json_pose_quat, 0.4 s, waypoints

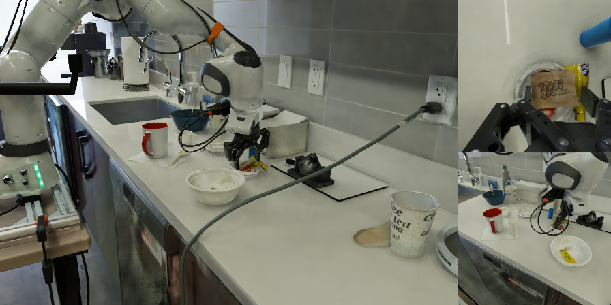R 564 -295 34, 21 30 -93, 98 -7 19, 68. Camera -41 -1238 451, 47 82 -33, 87 -50 0
{"arm": {"position": [0.564, -0.295, 0.034], "rotation": [0.038, -0.709, -0.680, -0.182], "gripper": 0.068}}

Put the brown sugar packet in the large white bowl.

{"arm": {"position": [0.564, -0.295, 0.029], "rotation": [0.026, -0.703, -0.688, -0.181], "gripper": 0.067}}
